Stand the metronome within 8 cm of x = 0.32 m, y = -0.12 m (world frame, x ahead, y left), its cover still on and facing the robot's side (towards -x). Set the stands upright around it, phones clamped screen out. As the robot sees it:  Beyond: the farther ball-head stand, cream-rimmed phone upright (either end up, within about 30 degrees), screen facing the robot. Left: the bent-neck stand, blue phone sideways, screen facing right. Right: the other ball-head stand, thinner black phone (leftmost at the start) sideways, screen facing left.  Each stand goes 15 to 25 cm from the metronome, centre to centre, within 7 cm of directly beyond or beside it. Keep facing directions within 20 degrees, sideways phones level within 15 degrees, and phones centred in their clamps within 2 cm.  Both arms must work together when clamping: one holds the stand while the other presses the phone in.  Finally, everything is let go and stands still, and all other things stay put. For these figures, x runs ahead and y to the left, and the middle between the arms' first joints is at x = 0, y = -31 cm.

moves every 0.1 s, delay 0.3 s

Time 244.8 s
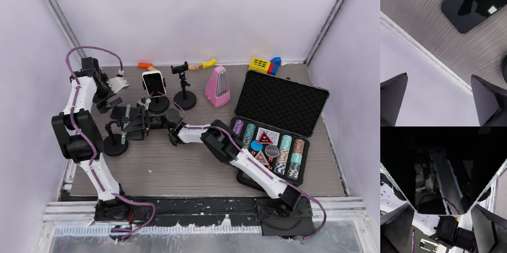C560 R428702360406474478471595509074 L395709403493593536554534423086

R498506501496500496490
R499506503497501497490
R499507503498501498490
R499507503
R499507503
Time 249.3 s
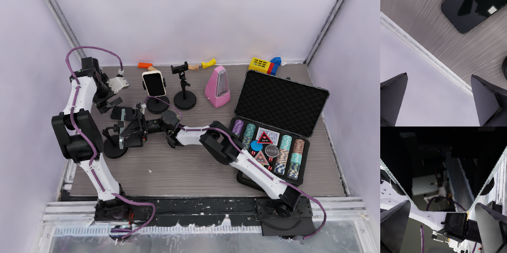C560 R428701354407477472476597500086 L396709403493593536554534423086

hold
R499503499
R499506498500500499500
R499506497
R500506499
R500506499
R500506500
R500506499
R500506499
R500506499
R500506500
R500506500
R500506500
R500506500
R500506500
R500506500
R500505500
R500505500
R500505500
R500504500
R500503500
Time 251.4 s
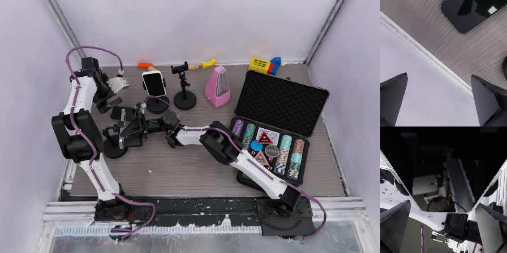C560 R428701354407477472476597500086 L396709403493593536554534423086

R500503500
R500503497499499499500
R499503494
R499503493
R499500493
R499497494
R499495495
R499494496
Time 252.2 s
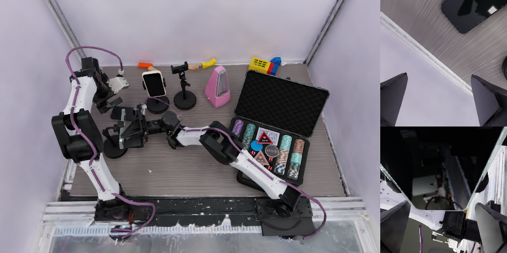C560 R428703353407478472477597499086 L396709403493593536554534423086

R499494496
R499494496
R499495497
R500495498
R500495500
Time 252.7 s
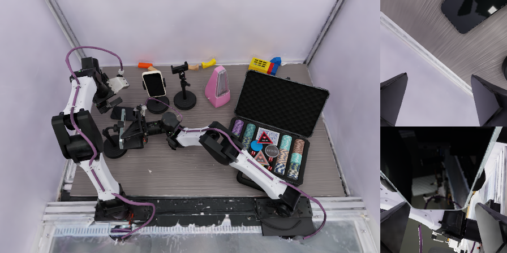C560 R428703353407478472478597499086 L396709403493593536554534423086

R501496501
R501496501
R501496501
R500496501
R500496501
R500496501
R500496501
R500497501
hold
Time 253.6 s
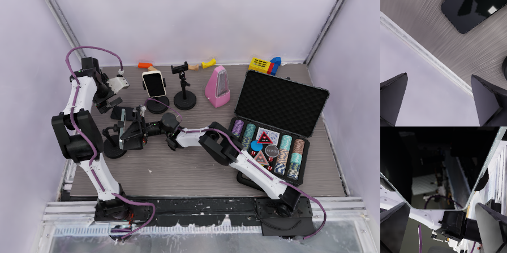C560 R427703352407478471477597499086 L396709403493593536554534423086

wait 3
R503501501498500498500
R506501501498500497500
R507502501497500496500
R508502501497500496500
R509503503497501496500
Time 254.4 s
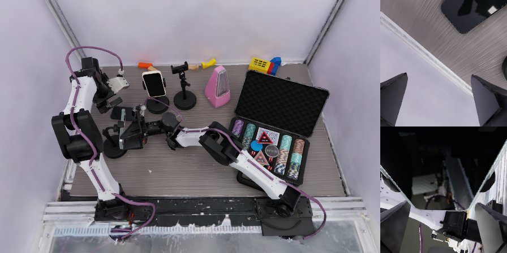C560 R428702351407478471477597499086 L396709403493593536554534423086

R510506504496501495500
R508506505497501496500
R505505505498501497500
R503504504
R502505502
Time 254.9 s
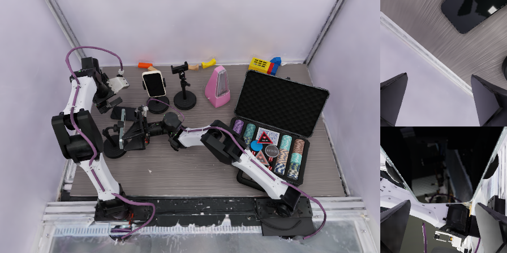C560 R430702351406480472480598497086 L396709403493593536554534423086

R502506502
R502506502
R501505503
R501503503
R501502502
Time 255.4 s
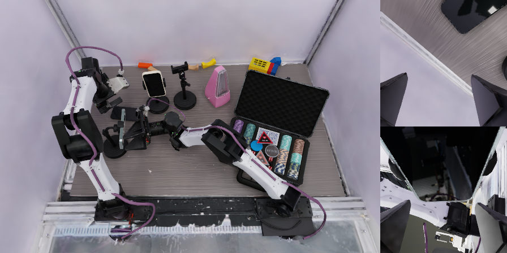C560 R431702351406481473481598497086 L396709403493593536554534423086

hold
hold
hold
hold
R506502501498500498500 L501508502497506500500
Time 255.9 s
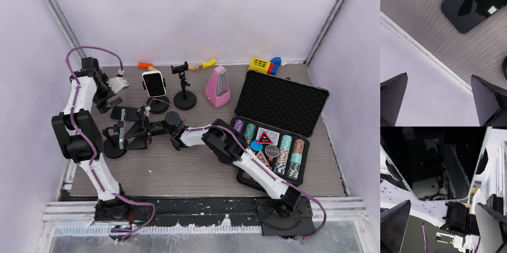C560 R431703352405482474482598496086 L396709403493593536554534423086

R512504503497501496500 L501516505494513500500
R523506506494503493500 L502523508491520501500
R530506510493505492500 L502530509488523501500
R534501517501508490484 L502533507486525501500
R533497522509510489484 L502531506486525501500
R529494525516512488488 L504529505487526501500
R525493525520513488500 L506529503487526501500
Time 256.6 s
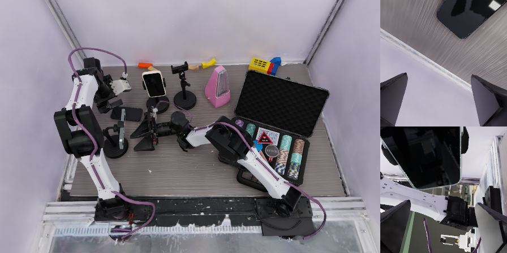C560 R439706353403489478491599490084 L396715407497595530540529413086

R522499525521513486500 L510530502486526502500
R520507524520513483500 L514530502486526502500
R519512525519513481500 L524532499486527504500
R520513526518513481500 L529533494486526506500
R521513526518513481500 L521525491489519505500
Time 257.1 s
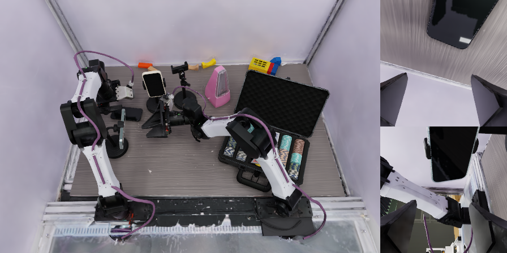C560 R450697362400503493502600508070 L397724411502598518513518402086

R522512526518513481500 L510517490491511505500
R522511527519514480500 L497513488492505503500
R522510527519514480500 L491512487493501503500
R522507528519514481500 L492512487493500503500
R521504529519513481500 L492511488494500503500
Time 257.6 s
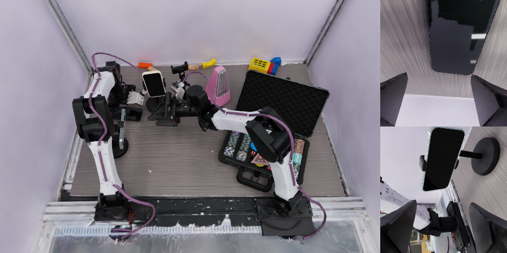C560 R458694372403521513524593528070 L408731414502599511487511401086

R521501531520513482500 L493510488494500502500
R520497533521513482500 L494509490495500501500
R519490534522513483500 L496507492496499500500
R519484536523514484500 L498504494
R519482536523514485500 L500502497
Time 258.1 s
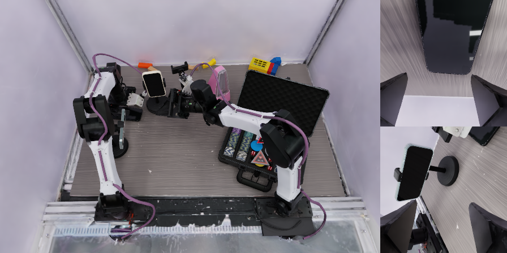C560 R466696379413537534549578540070 L407732412500600507485507401086

R519482536523514485500
R519482537522514484500
R518482537522514484500
R517481537523514484500
R517480536523513484500
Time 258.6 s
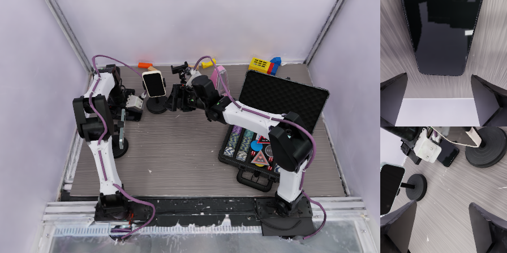C560 R474693389428542556569556547070 L406734410500600504486504401086

R517480536523514485500
R516478538523514485500
R513480540524514485500
R508481541523513487500
R502486535519510490500
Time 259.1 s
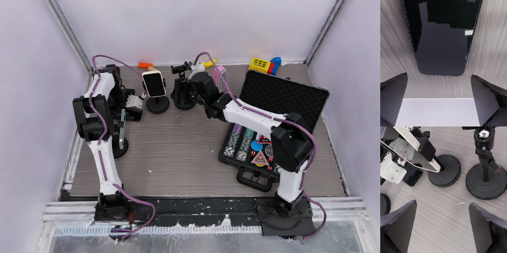C560 R483691400448540575585529544070 L406734410500600504486504401086

R496497532515507492500
R493506528511506493500
R490507527510504495500
R490505525509504496500
R490503522508503497500
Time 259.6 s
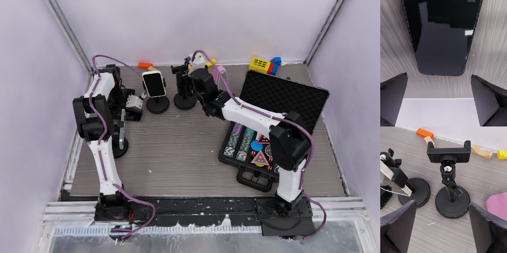C560 R489685410463530588593507536070 L406734410500600504486504401086

R489501521508503498500
R489502520507503499500
R489504520507502499500
R490505518506502499500
R489505515505501499500
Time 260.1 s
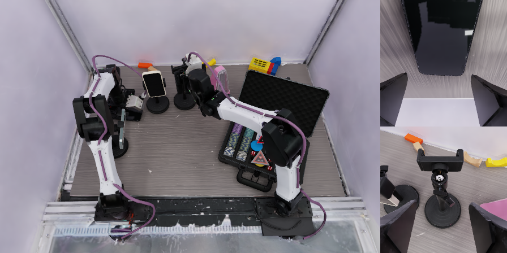C560 R489686415469525592595498532070 L406734410500600504486504401086

R489503512504501500500
R489502511503500501500
R489503510
R489504510
R490505508
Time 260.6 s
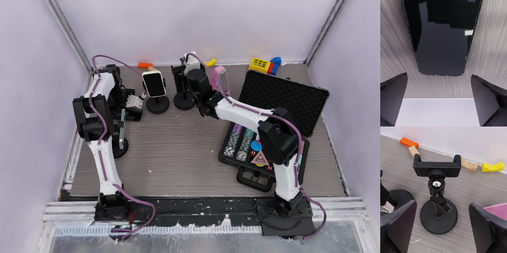C560 R489687417471523593595496531070 L406734410500600504486504401086

R494506504
R497503501
R499498501
R500496500
R500497500
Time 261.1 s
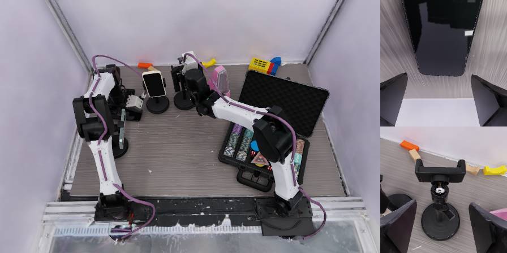C560 R486688420471521593595496531070 L406734410500600504486504401086

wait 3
L499505501500501500500
L498510501499502500500
L498511500
L498514500
L498516500497502500500
L498519499497502500500
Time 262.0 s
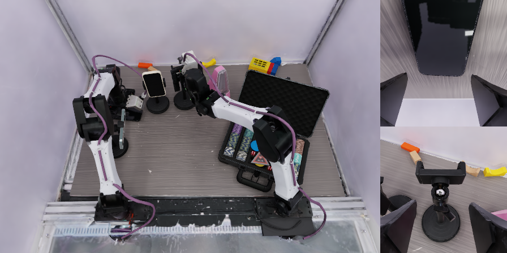C560 R486688420470520593595496531070 L406734411500600504486504401086

L498520498496502500500
L498517499497502500500
L498515500497502500500
L498512501
L498509501
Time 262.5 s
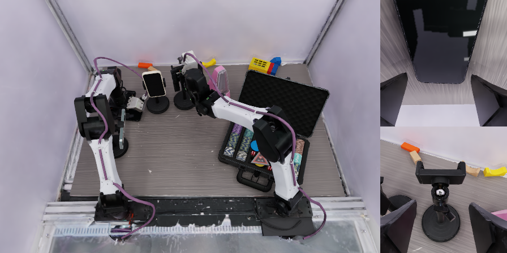C560 R486688420470520593595496531070 L406738410500600501486501401086

L498505502
L498502503
L498501503
L498501503
L498501503
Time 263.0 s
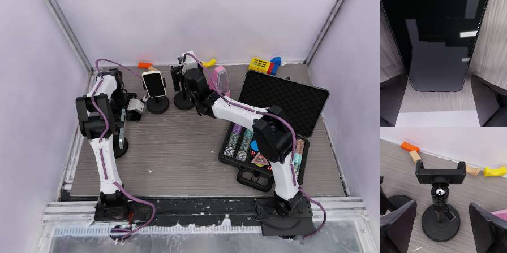C560 R486688420471521593595496531070 L406741410501600499486499401086

L498501503
L498501502
L498501502
L498500501
L498500501
hold
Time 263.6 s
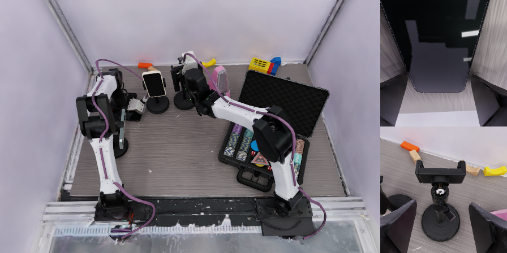C560 R486688420471521593595496531070 L406741410501600499484499401086

hold
hold
hold
hold
L500500500500500500460
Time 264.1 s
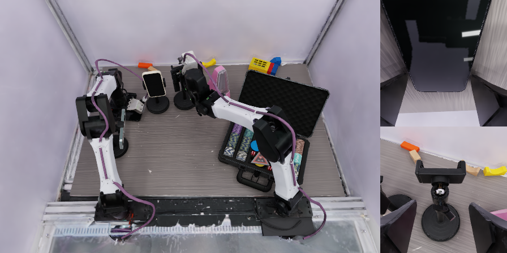C560 R486688420471521593595496531070 L405741410501600499484499401086

L500500500500500500460
L500500500500500500460
L500500500500500500460
L500500500500500500460
L500500500500500500460
L500494500
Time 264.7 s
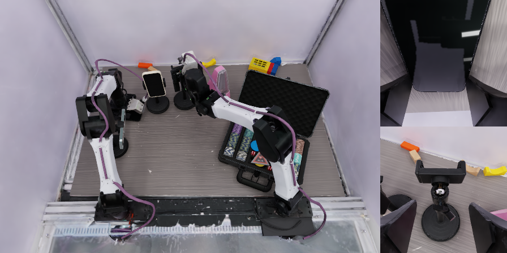C560 R486688420471521593595496531070 L405741410500600499484499401071

L500489500
L500470500
L500451498
L501456496
L501469492
L502484487497500500490
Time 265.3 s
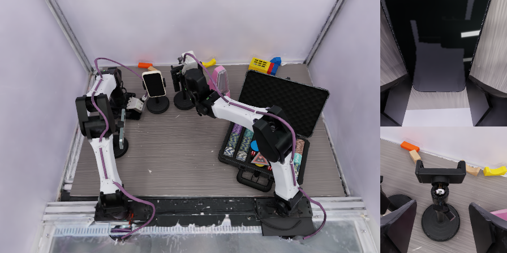C560 R486688420471521593595496531070 L405738412500600500484500401071

L502488487
L501488491
L501488493
L501488493
L501488495
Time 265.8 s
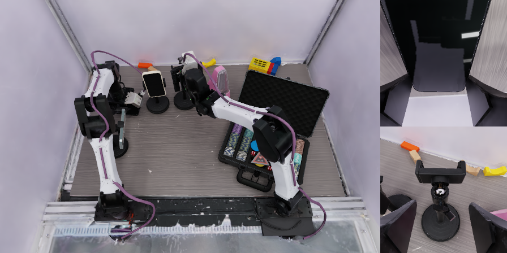C560 R486688420471521593595496531070 L405732412500600500484500401071

L501489497
L500492498
L500498499
L500503499
L500505500
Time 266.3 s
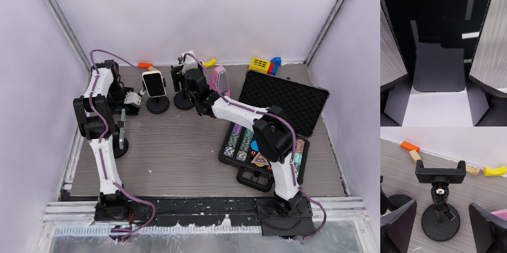C560 R486688420471521593595496531070 L405729411500600500484500401071

L500504501
L500503502
L500503502
L500503502
L500503502
L500503502
L500503502
R496502506 L500503502
R492504513501501500500 L500503502
R490508518 L500503502
R490521520499502499500 L500503501
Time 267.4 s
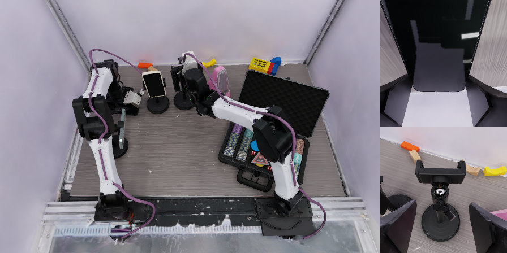C560 R486688420471521593595496531070 L405728410500600500484500401071

R491539520497502497500 L500503501
R494546521496502496500 L500502501
R497539517496502496500 L500502501
R500528513497502497500 L500502500
R502521509498502498500
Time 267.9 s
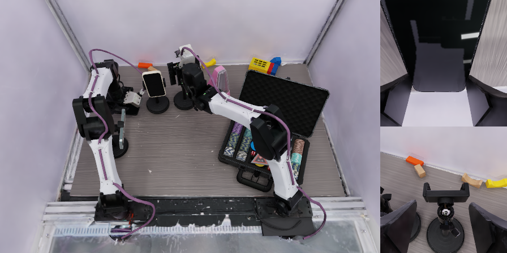C560 R482683424470516594595498531070 L405728411500600500484500401071

R501521507498501498500
R501524506497501497460
R501524506497501497460
R501523505497501497460
R501518504498501498468
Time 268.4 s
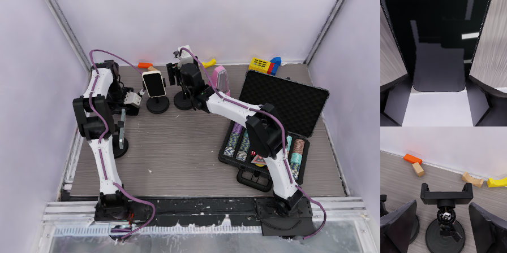C560 R482686427471516594595498530065 L405729410500600499484499401071

R500516501498500498473
R499516499497499498476
R499515498497499498476
R499515498497499497476
R500509498497500497490
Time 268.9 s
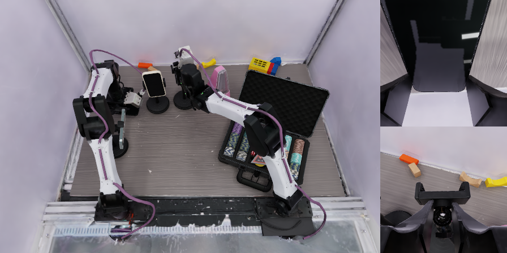C560 R482688428473516595596497528025 L405729410500600499484499401071

R500504498497500497490
R500484498497500498490
R500465498497499498490
R501466497497499498490
R502467496
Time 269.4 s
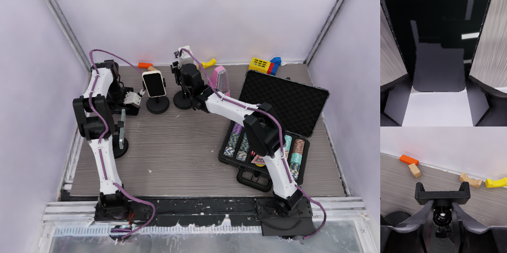C560 R482688429473516595596497528025 L405729411500600500484500401071

R501467496503500503490
R501467497504500504490
R501466498505500504490
R500466498505500504490
R500467498505500504490
